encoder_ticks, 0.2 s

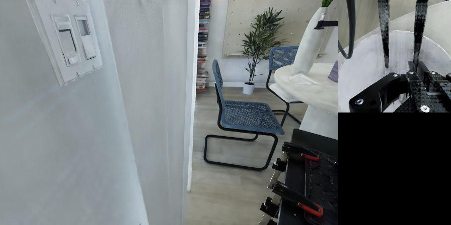R joints -85 46 -10 -87 12 122 34, 665 -34 49, -16 5 -99, 71 70 -8, 7. Camera -488 285 433, 69 51 -52, 58 -81 -2
1076,2575,1934,1063,2188,3439,2436,7

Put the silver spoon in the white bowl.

1070,2568,1936,1058,2191,3442,2426,0
